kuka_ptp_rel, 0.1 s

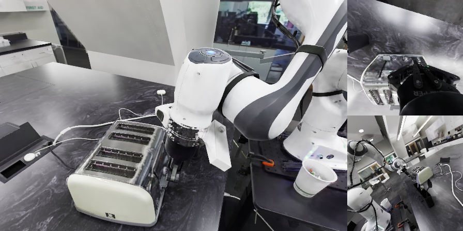R joints 39 18 -1 -127 -10 153 39, 469 358 141, 16 2 -99, -11 99 1, 0. Camera 395 639 550, 21 -80 -56, -96 -28 4

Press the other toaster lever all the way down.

PTP_REL {A1 0.05, A2 0.45, A3 -0.08, A4 -0.02, A5 -0.09, A6 0.46, A7 0.10}
